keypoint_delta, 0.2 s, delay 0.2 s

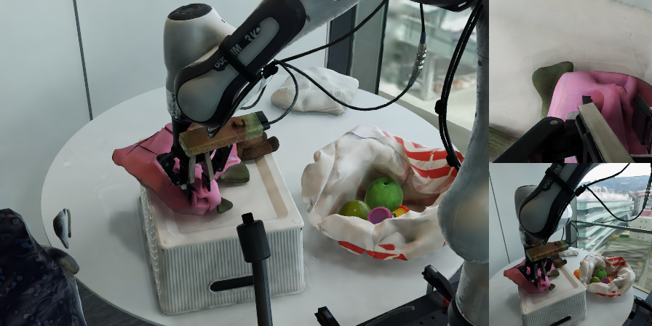R -86 800 1056, 0 100 -1, -88 0 -48, 33. Camera 1017, 0 57 82, 100 0 0

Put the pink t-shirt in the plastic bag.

R501502503471500484528500516
